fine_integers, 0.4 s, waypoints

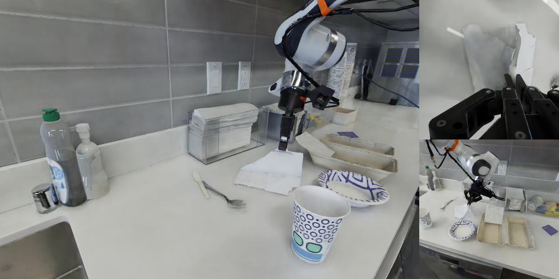R 553 -56 89, -19 42 -89, -41 79 46, 8. Camera 232 488 340, 72 -59 -36, -63 -78 1
55280,-5578,8918,6987,-28803,-7146,831

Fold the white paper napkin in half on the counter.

55529,-7353,5273,6959,-30165,-2536,4
